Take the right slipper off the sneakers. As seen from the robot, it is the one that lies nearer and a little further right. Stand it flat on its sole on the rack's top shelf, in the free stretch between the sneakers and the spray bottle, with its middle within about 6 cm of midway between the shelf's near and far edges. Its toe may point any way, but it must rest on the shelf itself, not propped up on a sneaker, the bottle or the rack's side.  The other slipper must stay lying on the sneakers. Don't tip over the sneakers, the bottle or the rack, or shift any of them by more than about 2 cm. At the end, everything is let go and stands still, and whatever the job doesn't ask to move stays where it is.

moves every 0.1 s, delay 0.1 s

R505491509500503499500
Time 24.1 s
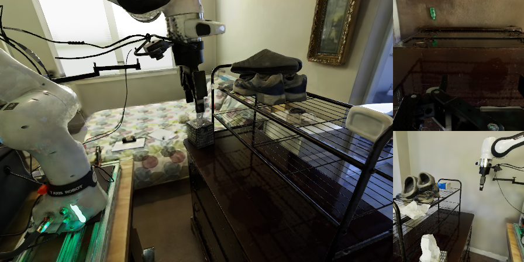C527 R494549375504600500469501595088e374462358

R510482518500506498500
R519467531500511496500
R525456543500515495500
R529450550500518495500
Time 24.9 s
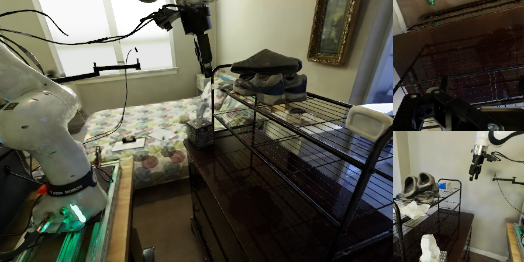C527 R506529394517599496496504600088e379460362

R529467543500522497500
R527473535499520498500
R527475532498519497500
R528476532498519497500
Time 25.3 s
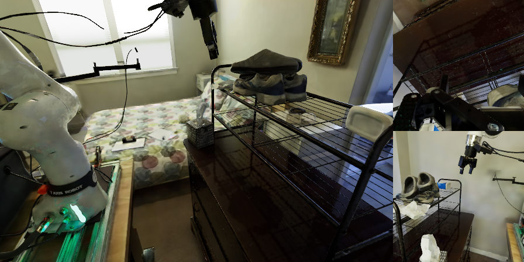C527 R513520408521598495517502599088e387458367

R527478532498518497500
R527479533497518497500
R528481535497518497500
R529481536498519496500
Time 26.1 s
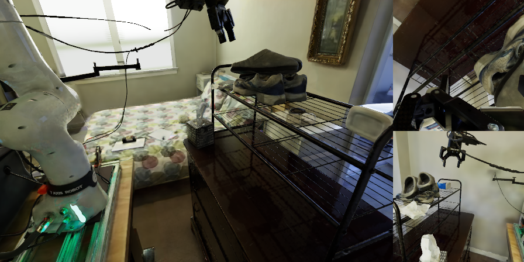C527 R527511430528595484549500587088e408459374

R524493529499511499500
R522494527499510499500
R520494528499510499500
R518495527499509499500
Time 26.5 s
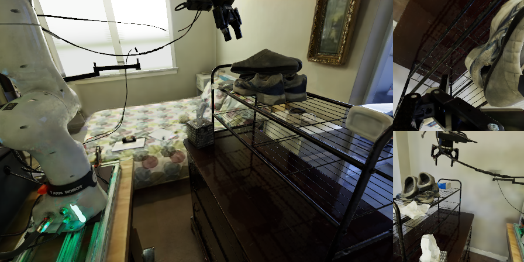C527 R534510438529594481558498582088e419461378

R515495521499508499500
R513495518499506500500
R511495514499505500500
R510495512499505500500
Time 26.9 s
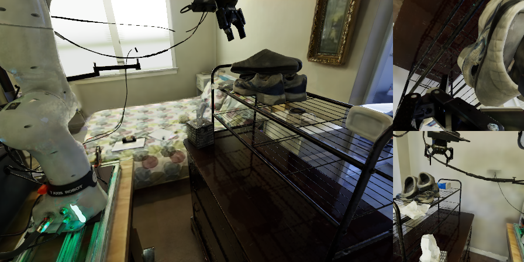C527 R538510444530593479562498578088e427464381

R508496511499504500500
R507496511499504500500
R507496510499504500500
R507496510499504500500
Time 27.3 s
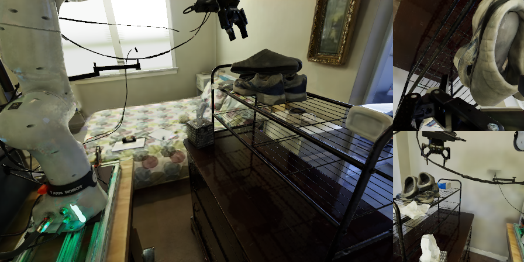C527 R540510447530593478565497576088e431466383

R505496507
R504497505
R502496502
R501496501
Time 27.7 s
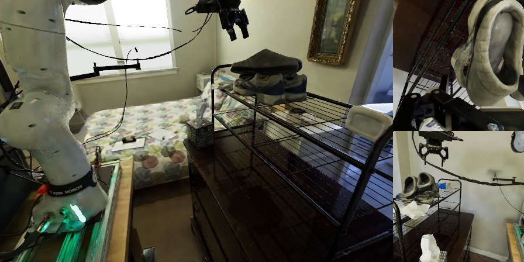C527 R541511449529593478566497575088e434468385

R500495500
R500495500
R500496501
R501498502
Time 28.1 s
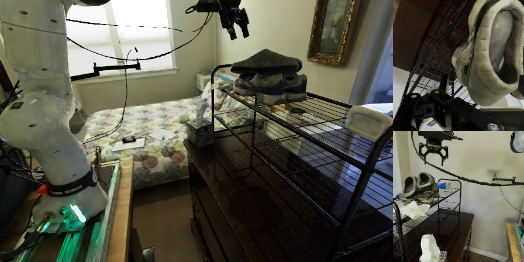C527 R541510449529593477567498574088e435468386

hold
hold
hold
hold
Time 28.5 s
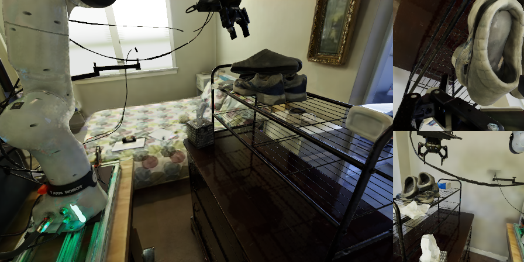C527 R542510450529593477567498574088e436469386

hold
hold
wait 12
R499508502500499500466
R499516505500498500466
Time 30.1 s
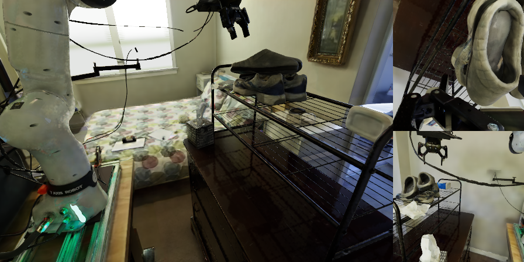C527 R542510450529593477567498574087e436469386

R500528507501496500469
R503537510501495500480
R507542505502495499490
R510542499502495499500
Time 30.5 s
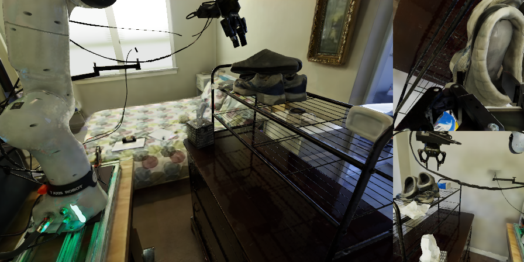C527 R541516452529593477565499576054e436469386

R511538494502497499500
R510532492
R508523493
R506517494
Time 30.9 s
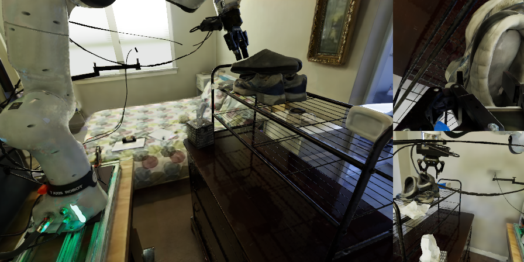C527 R544527451529593478563499578054e436469385

R504510496502499499460
R503506497502499499460
R503503498502499499460
R503502498502499499460
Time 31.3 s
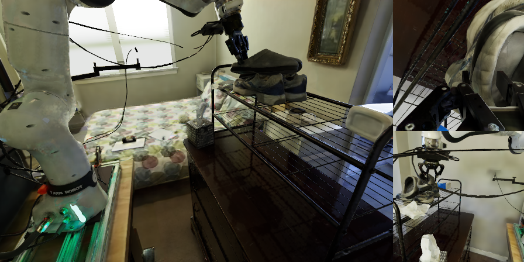C527 R545530451528593478563500578040e437469385

R503502498502499499470
R502502498502499499479
R502502498502499499479
R501502499502500499479
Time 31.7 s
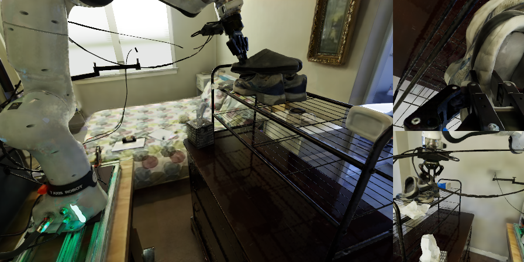C527 R545530450530593478562499578021e436469384

hold
hold
hold
hold
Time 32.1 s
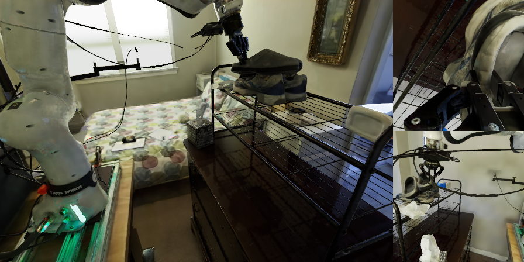C527 R545530450531593479562497578021e435468384

R499494499
R498487498
R498475495
R497463493
R498458491
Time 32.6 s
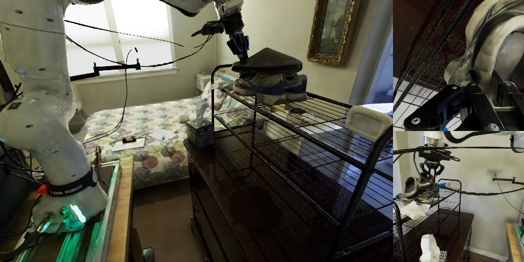C527 R546528449531593480563496578021e434468383

R499458489
R499469493
R498481497
R497490501499499503490
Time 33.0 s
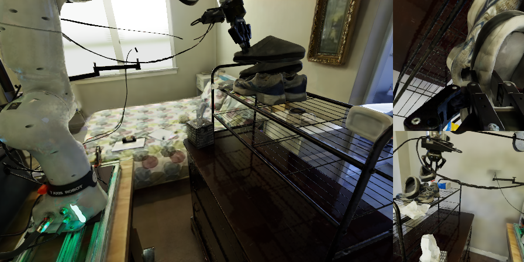C527 R546519446532593480562495578021e433467382

R496493502499499503490
R497493502
R497493502
R498494503
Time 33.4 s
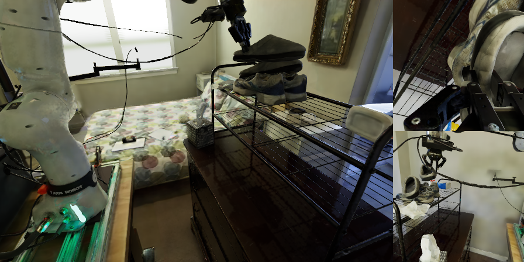C527 R546518445531593480562496578021e433467382

R499496505
R500499506
R501501505
R501502503
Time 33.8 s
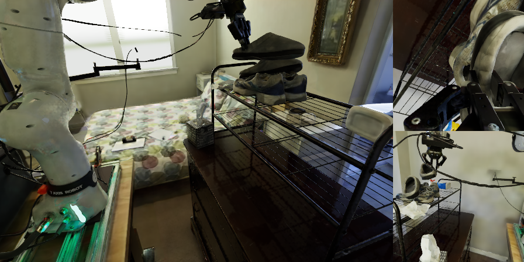C527 R545517446530593480562497578021e433467383

hold
hold
R500499498
R499498498
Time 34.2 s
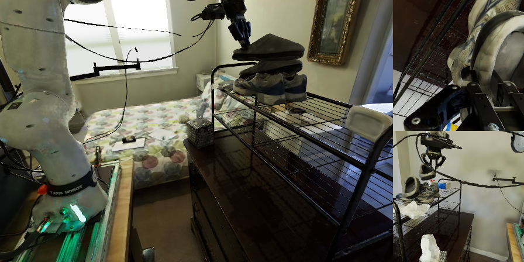C527 R546517446529594480562497579021e434468383

R499499498
R499499498
R499499498
R500499498
R500499498
R500499498
R500499498
R500499498
R500499498
R500500498
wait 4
R505501487500497500490
R511501475501494500490
R517501464502489499490
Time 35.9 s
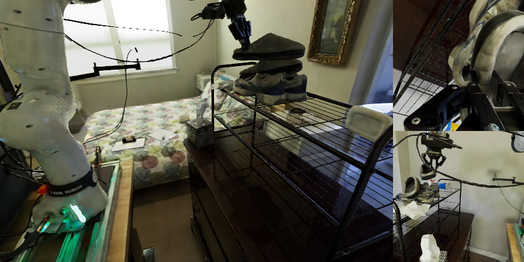C527 R546517445530593480561498579021e434467383

R520500460504486499490
R518501460505485500490
R517501460506483500490
R517501461506482500490
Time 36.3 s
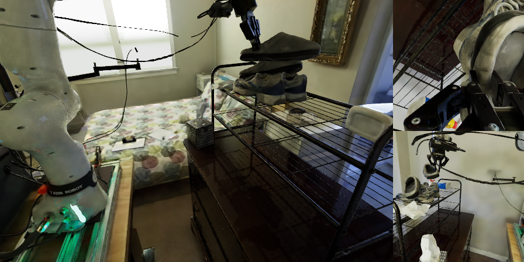C527 R553517432532593484552497586021e431465378

R516501463506481500490
R517501463507480499490
R518501463507479499490
R517500467507481499490
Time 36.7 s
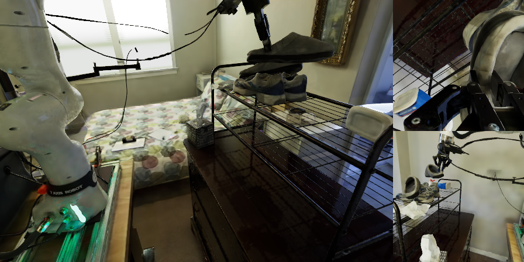C527 R558517419533594493535495594021e427463373

R518499466507481499490
R519499466507480498490
R518498470507482498490
R520498468507482498490
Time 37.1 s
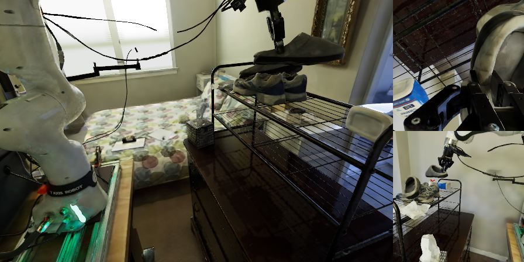C527 R562517408532595502519492598021e426462371

R522498467507481498490
R523498469507482497490
R527504469508482497490
R530509470508482497490
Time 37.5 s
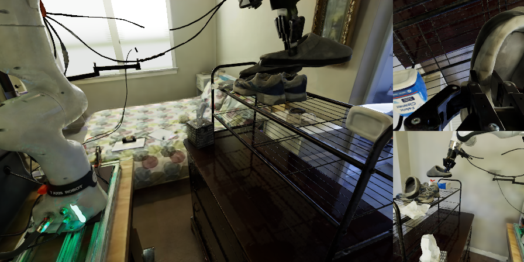C527 R565518395530595512499488599021e427463367

R533513470508482497490
R533523475508483497490
R531531482507485498490
R529537487507486498490
